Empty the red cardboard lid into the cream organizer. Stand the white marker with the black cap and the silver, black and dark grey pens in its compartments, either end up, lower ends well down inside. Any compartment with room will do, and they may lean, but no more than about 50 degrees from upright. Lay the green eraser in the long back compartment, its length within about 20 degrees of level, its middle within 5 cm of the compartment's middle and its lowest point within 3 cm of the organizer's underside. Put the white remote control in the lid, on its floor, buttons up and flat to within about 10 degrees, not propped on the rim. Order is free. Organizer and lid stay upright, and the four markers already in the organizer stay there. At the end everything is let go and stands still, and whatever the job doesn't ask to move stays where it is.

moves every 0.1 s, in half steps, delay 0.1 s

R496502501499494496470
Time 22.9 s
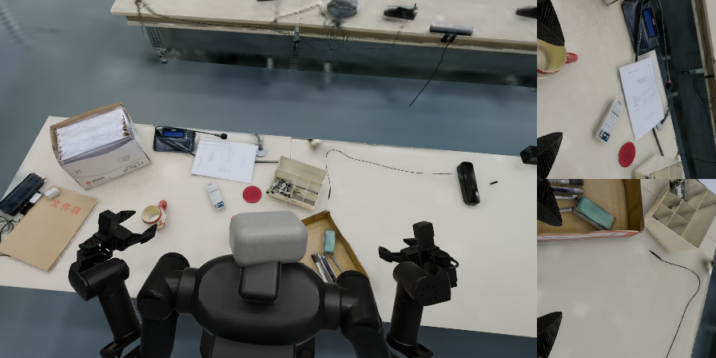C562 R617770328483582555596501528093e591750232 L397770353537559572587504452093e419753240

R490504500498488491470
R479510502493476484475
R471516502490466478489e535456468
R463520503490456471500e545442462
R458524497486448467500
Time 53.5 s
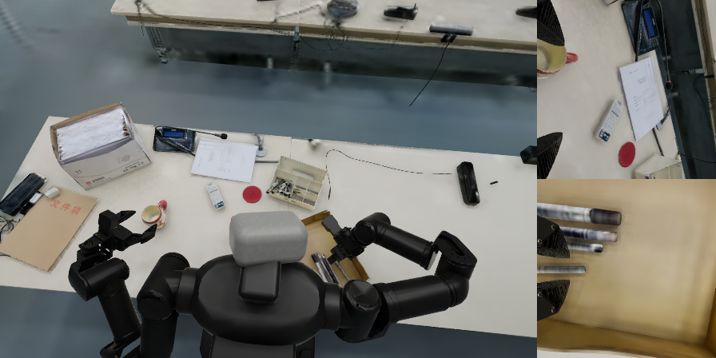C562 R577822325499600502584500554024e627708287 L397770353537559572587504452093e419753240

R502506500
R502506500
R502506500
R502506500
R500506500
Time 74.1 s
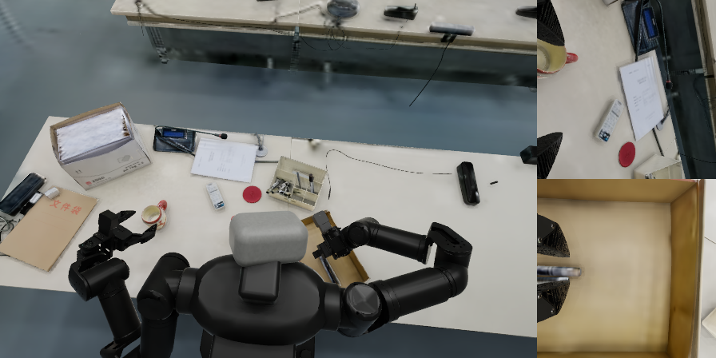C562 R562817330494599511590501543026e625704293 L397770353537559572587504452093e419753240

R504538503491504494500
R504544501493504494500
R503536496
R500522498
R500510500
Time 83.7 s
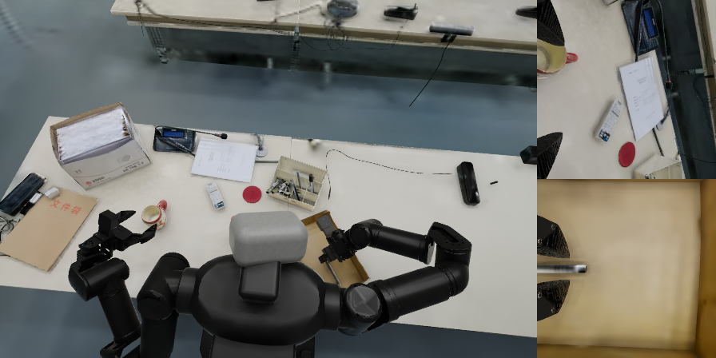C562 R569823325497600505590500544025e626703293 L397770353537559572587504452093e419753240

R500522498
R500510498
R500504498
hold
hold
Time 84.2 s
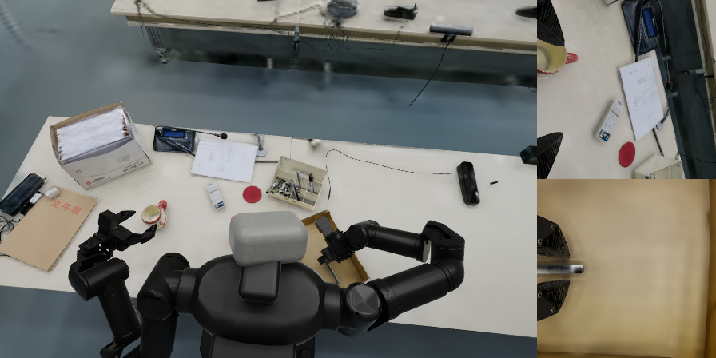C562 R569826325498600505590500544025e624705295 L397770353537559572587504452093e419753240

R500502500500500500475
R500502500500500500475
R500500500500500500484
R500500500500500500491
R500500500500500500491
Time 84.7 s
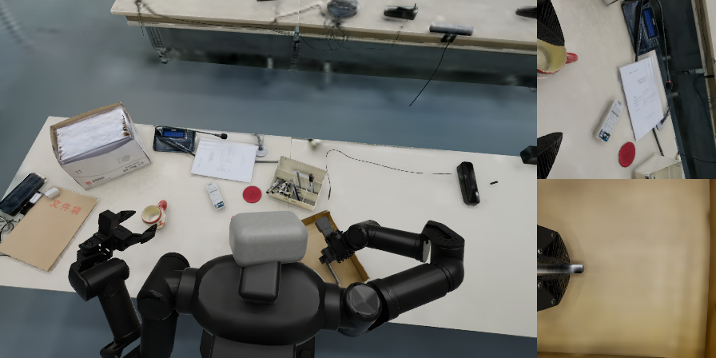C562 R569826325498600505590500544010e625704295 L397770353537559572587504452093e419753240

R500500500500500500491
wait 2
R500486500
R502474500
R500458508504500503491
R496446518507500504491
R486444548519502508491
R480446578530504512491
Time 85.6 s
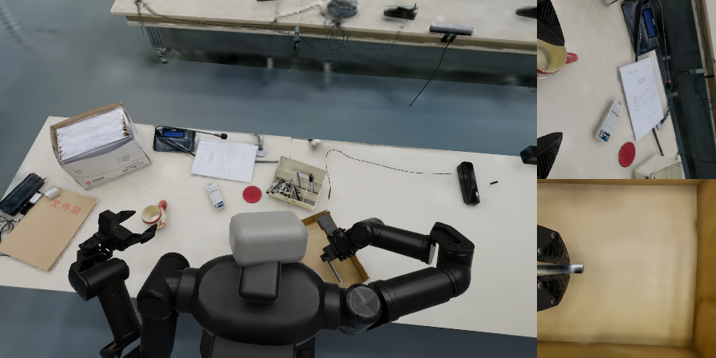C562 R568817327496600508590500544010e627701291 L397770353537559572587504452093e419753240

R476442599539504518491
R472436609543504521491
R473432611545504519491
R474430609543502519491
R475426601541502519491
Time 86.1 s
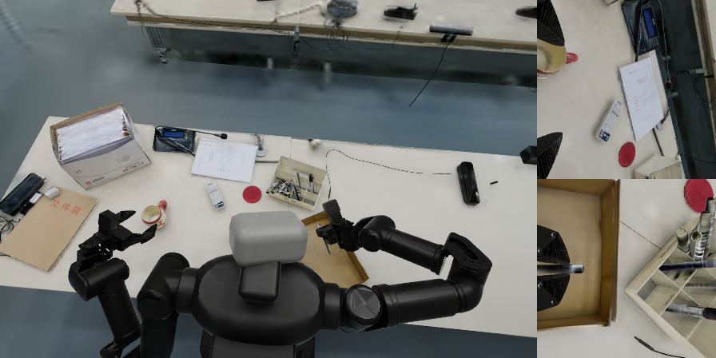C562 R561802354480588544591500541010e630699282 L397770353537559572587504452093e419753240

R477422601543502519491
R478424600543500519491
R484430599543500519491
R485442595541500519491
R484458589539498518491
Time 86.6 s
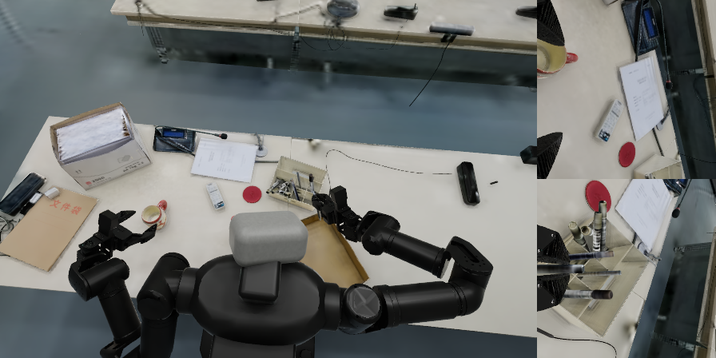C562 R554779384466553577591500541010e629700282 L397770353537559572587504452093e419753240

R485476572532498515491
R490490559524498511491
R492494539517498508491
R497498526511500504491
R499500514
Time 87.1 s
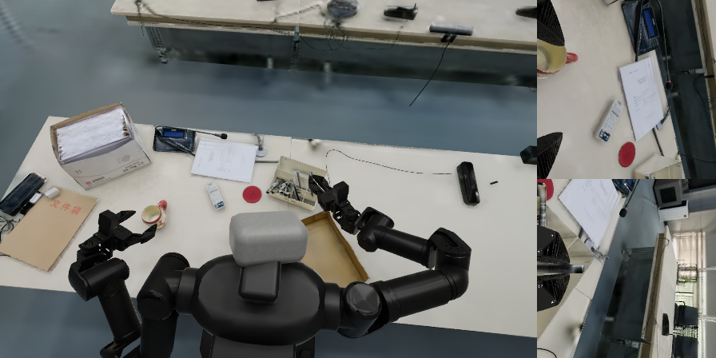C562 R551774398460531586591500542010e626706290 L397770353537559572587504452093e419753240

R501502504
hold
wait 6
R500512498
R501524496
R502552490
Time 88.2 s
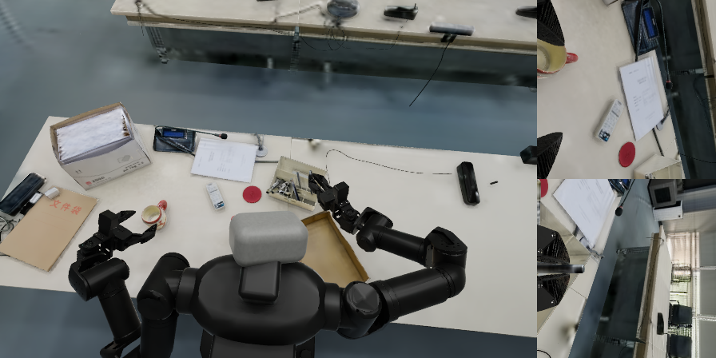C562 R551775399460530586591500542010e625708292 L397770353537559572587504452093e419753240

R505570487498502500491
R505580485
R503576484498504500491
R502562488
R500550488
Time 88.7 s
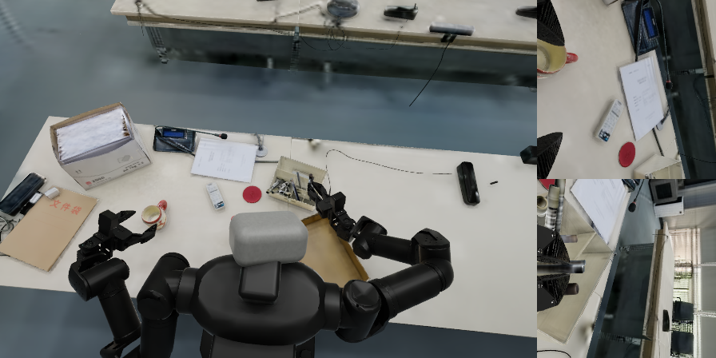C562 R552790396461530587592500540010e622715295 L397770353537559572587504452093e419753240

R501532494
R501526494
R499516496
R498508498
hold
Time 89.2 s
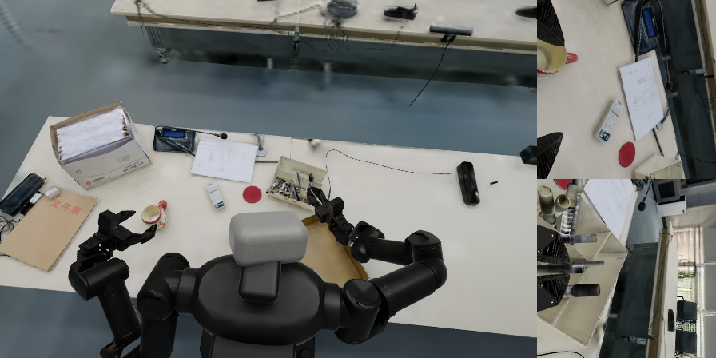C562 R553796395462531587592500540010e620719296 L397770353537559572587504452093e419753240

hold
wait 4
R500500500500500500516 L507506507499506504478
R500500500500500500516 L513512515500514508478
R500500500500500500513 L528524530499528516482
R500500500500500500506 L541534541498536522492e429474516
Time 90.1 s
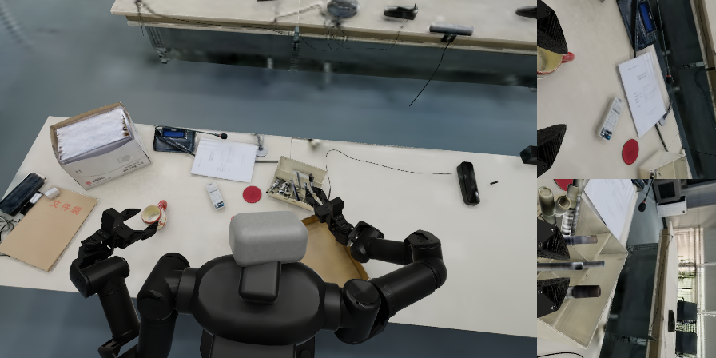C562 R552797395462531587592500540023e620719295 L400773357541561568582509443072e413751243

R504494489 L557544552496548528500e412468533
R511486478 L562554556496556532500
R527474457 L563554560497558534500
R539464441 L564552558499558535500
R572462447 L564550554499556536500
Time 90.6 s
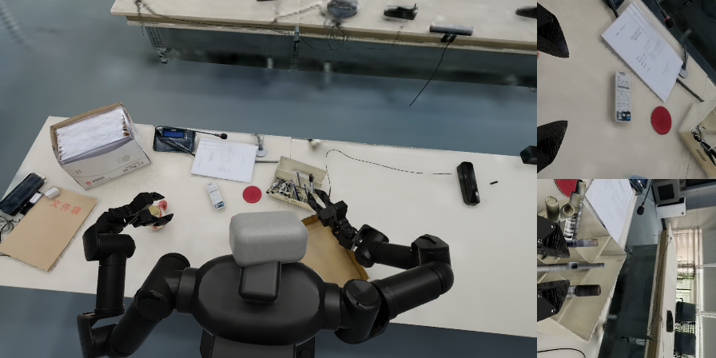C562 R557792387461531587591500540025e624714288 L414784371548575546540527413071e394744257

R598464461 L561550551498554538500
R622464474 L561546549500556539500
R627466479 L560542547502556539500
R626468485 L557540542504554542500
R619470486 L555536540504554542500
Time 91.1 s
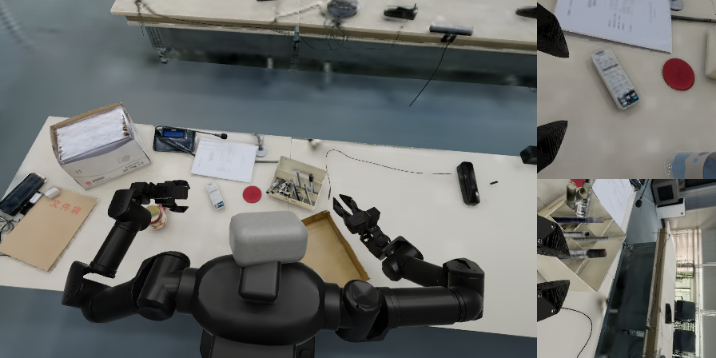C562 R581784379460531586591501541025e630704272 L428795383537589528489533406071e382736281

R599474488 L556534538504554540500
R582478490 L556530538504554540500
R555484493 L556528536504554540500
R540488496 L557526538506552538500
R518492500 L550526535505550536500
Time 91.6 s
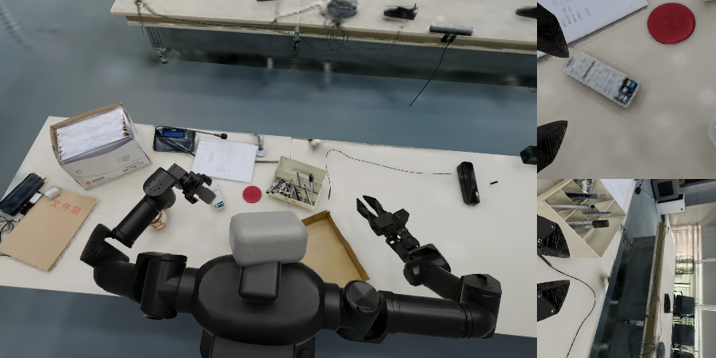C562 R601779376461531587591501541025e632700263 L441804393509598520432520430071e389736307

R510496502 L545526530503548535500
R504498501 L530522523502538529500
L523520515501530523500
L511516508503520517500
L508512502502514511500
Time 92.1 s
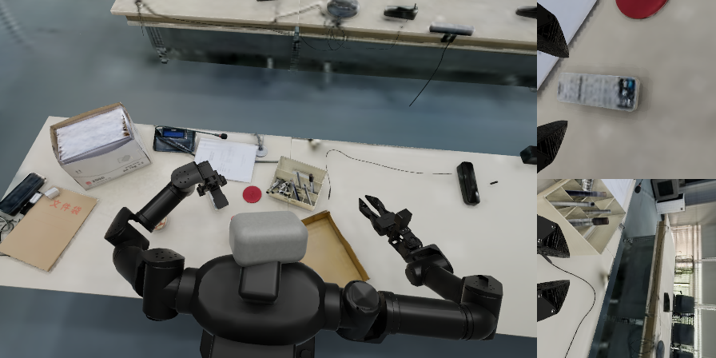C562 R602779376461531587591500540025e632699262 L448809398492597522410502456071e399738319

L502508500499508504500
hold
hold
hold
hold
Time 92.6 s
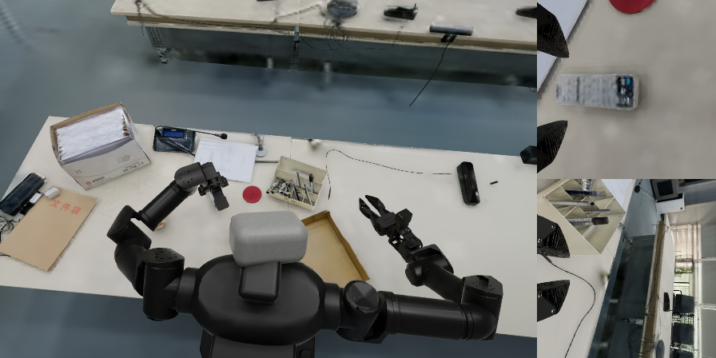C562 R602778376462531587592500540025e632699262 L448810398490597522409500459071e401739320

L502512500502500500500
L500524500
L496548497502502502500
L494562499
L495562493
L497552493
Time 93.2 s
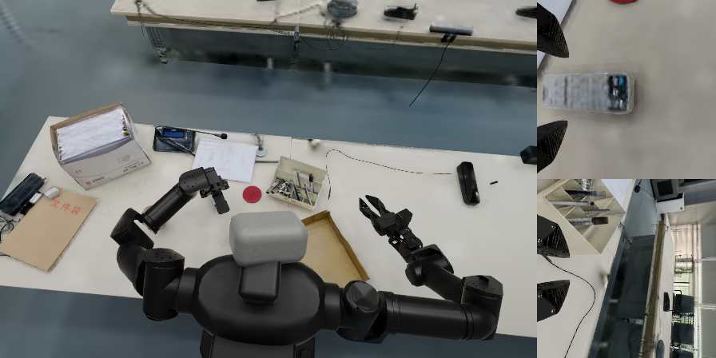C562 R602778376462531587592500540025e632699262 L448821399490596525408501460071e402741319

L499536496
L499524496
L498512500
L498506498
hold
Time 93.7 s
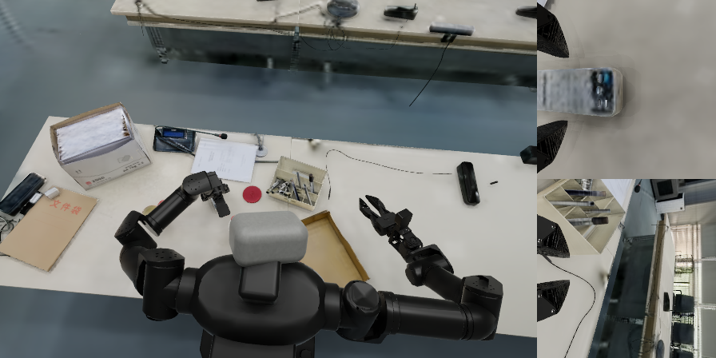C562 R602778376462531587592500540025e632699262 L448826399490597524408501460071e404742319

hold
hold
L498502500502500500460
L498500500502500500460
L498500500500500500465
L498500502500500500481
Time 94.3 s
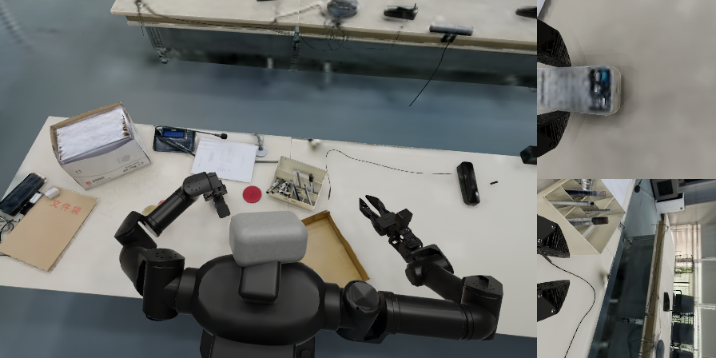C562 R602778376462531587592500540025e632699262 L448826398490596525408501460048e404742319

L500500500500500500481
L500500500500500500481
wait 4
L500486500
L498470500
L508440500500502500490
L519418498498506498490
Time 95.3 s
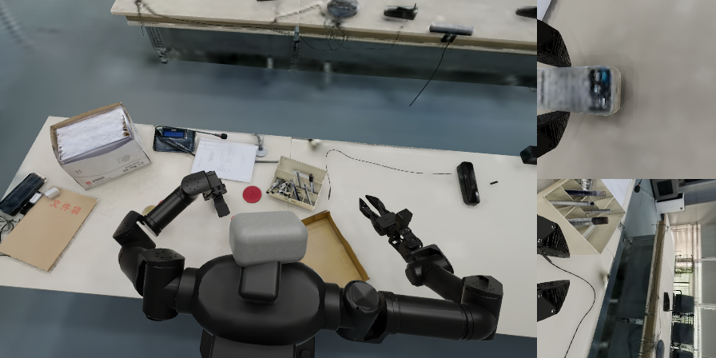C562 R602778376462531587592500540025e632699262 L448822398489597524408500460048e403742319

L562412488493516493490
L590418478487524491490
L619440465487532491490
L625458458489534492490
L628476443489534492490
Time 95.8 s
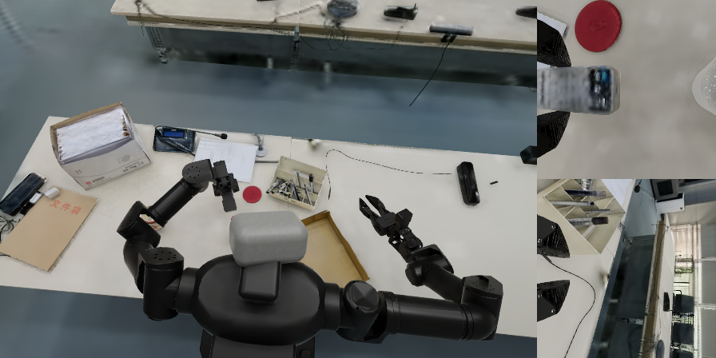C562 R602778376462531587592500540025e632699262 L470804389500599514402502481048e409740325

L625480440493534494490e548496532
L624486434498534498490e545494530
L620488431502534498490
L620492423504534499490
L618494422508534500490
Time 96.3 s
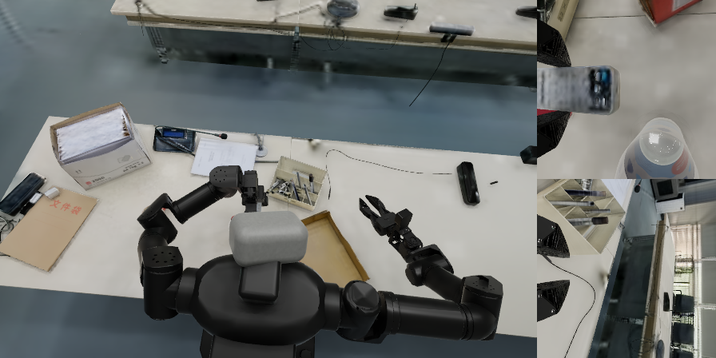C562 R602778376462531587592500540025e632699262 L501801373506599511401505510048e423741331

L618496420510532500490e566502518
L618498420510532500490e569494520
L616500424512534500490
L620502423513534498490
L615506428511530498490
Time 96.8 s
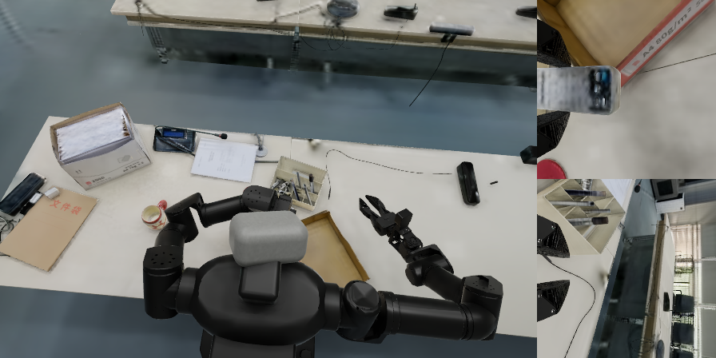C562 R602778376462531587592500540025e632699262 L531801354510598519407502538048e441742334

L607506434508528500490e585476515
L586506448506524499490e571466521
L566506465508520502490
L544506476506514501490
L532502482502510500490
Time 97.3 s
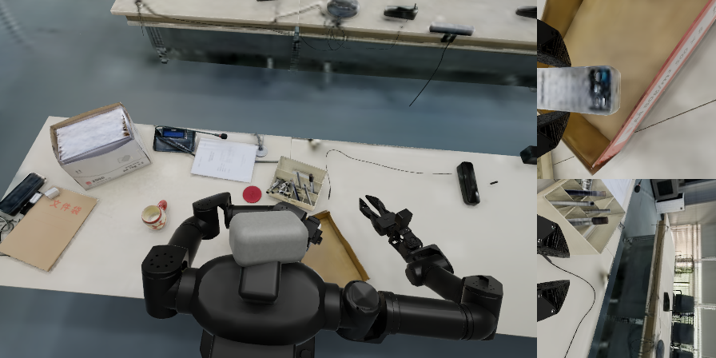C562 R602778376462531587592500540025e632699262 L552802341515596522416501555048e457739335

L516502493e513484509
L507500497e504486511
hold
hold
hold
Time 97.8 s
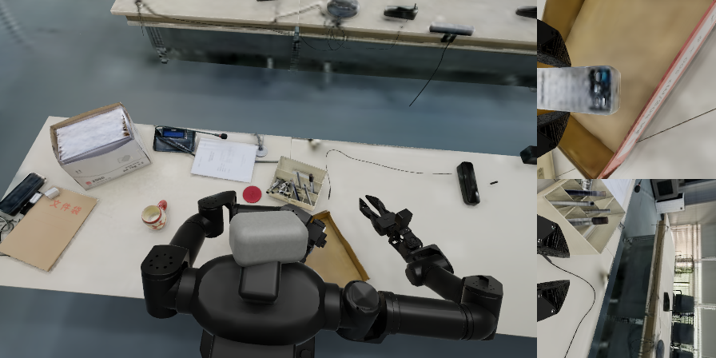C562 R602778376462531587592500540025e632699262 L553802341515596522417500556048e461737336

hold
L500516500
L500532500
L498560502
L498580500
L495576497
L495562497
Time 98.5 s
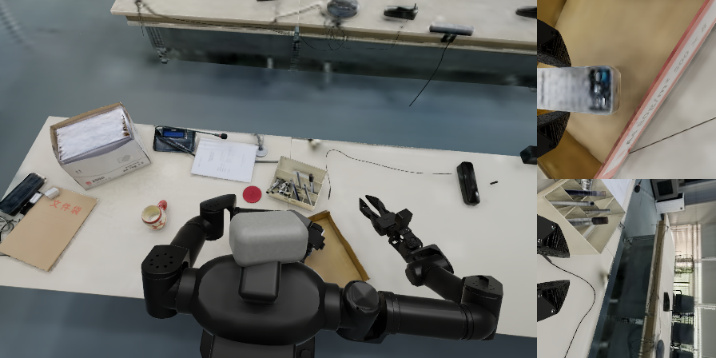C562 R602778376462531587592500540025e632699262 L554815341516596522417501556048e461739334

L498544500
L498532498
L500522498
L500518498
L500510498
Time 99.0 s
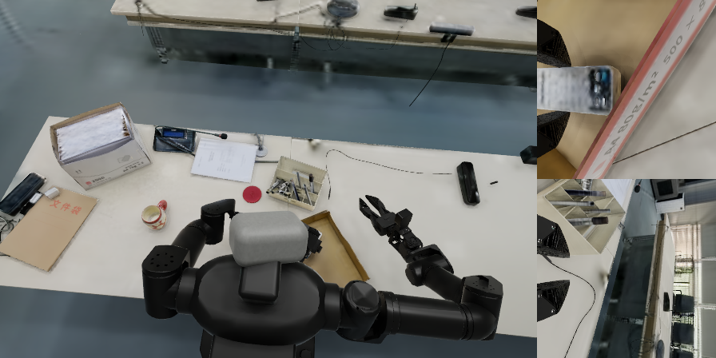C562 R602778376462531587592500540025e632699262 L553824341517596522417502556048e461742332

L502504498
hold
hold
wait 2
L500500500500500500521
L500500500500500500521
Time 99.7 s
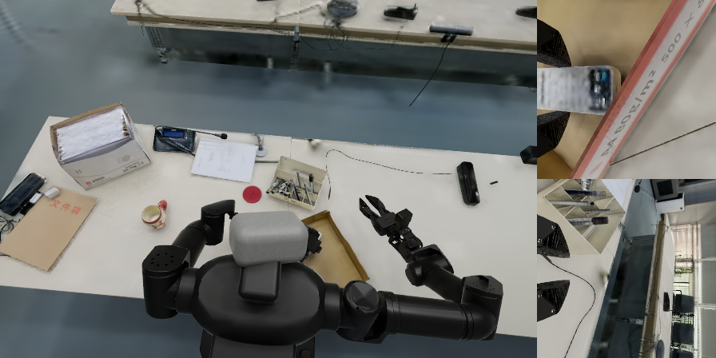C562 R602778376462531587592500540025e632699262 L553824341517596522417502556050e461743331

L500500500500500500518
L500500500500500500508
hold
hold
hold
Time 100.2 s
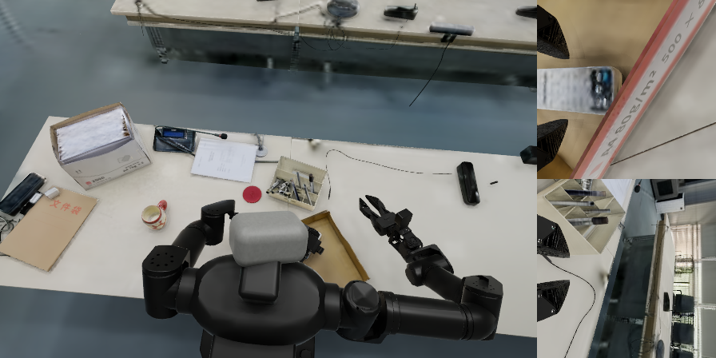C562 R602778376462531587592500540025e632699262 L553824341517596522417502556068e461742332

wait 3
L500488500
L500474498
L500446498
L498426500
L500408502
L498400500
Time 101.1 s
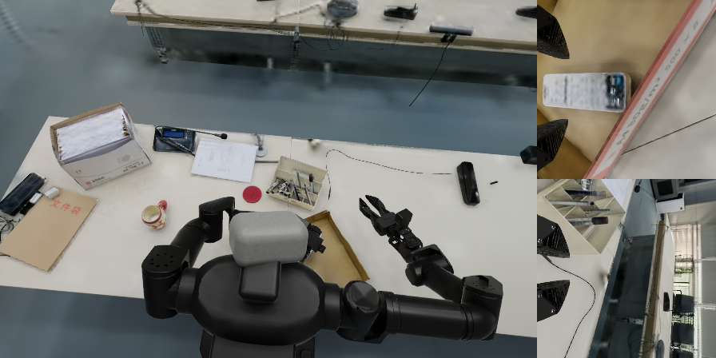C562 R602778376462531587592500540025e632699262 L553813339516596522417501556068e460740334

L500414502
L502430502
L500452502e503466525
L500464502e503460527
L495484505
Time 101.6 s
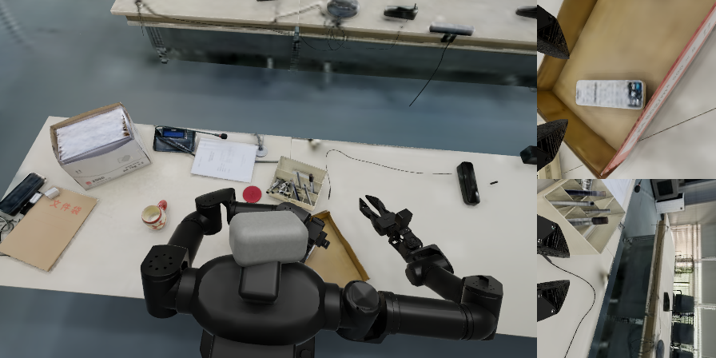C562 R602778376462531587592500540025e632699262 L553795339517596521417502556068e459735338

L495496503
hold
hold
hold
hold
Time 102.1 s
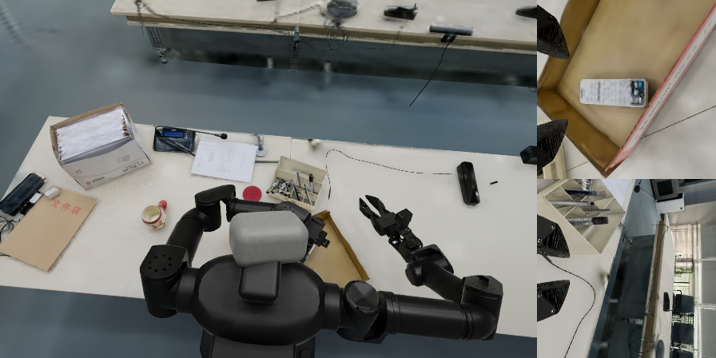C562 R602778376462531587592500540025e632699262 L553793339517596522417502556068e459733340

hold
hold
hold
hold
hold
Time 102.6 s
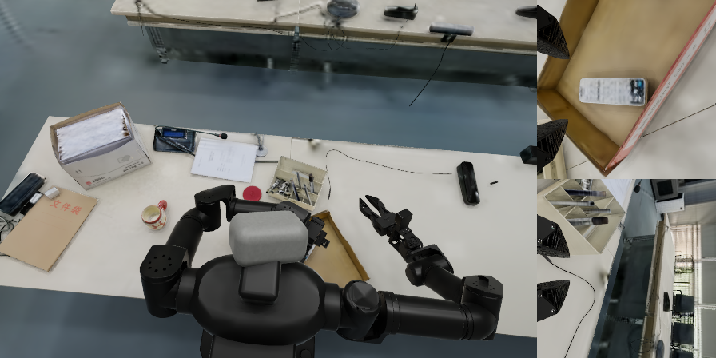C562 R602778376462531587592500540025e632699262 L552793339517596522417502556068e459733340

hold
hold
hold
hold
hold
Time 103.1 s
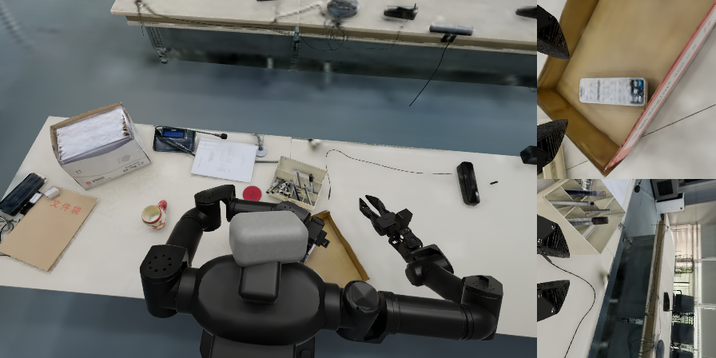C562 R602778376462531587592500540025e632699262 L552793339517596522417502556068e459733340

done
